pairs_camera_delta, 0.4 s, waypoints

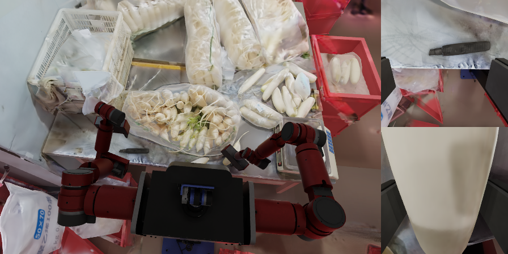R 227 196 1352, -15 26 95, 68 73 -9, 61. L -387 38 1225, -1 43 90, 99 11 -4, 78. Camera 1317, 1 -46 -89

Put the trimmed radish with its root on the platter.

R: position x=-1 y=+0 z=+1 rotation rx=+0.0 ry=+0.0 rz=-0.1 grip=-8
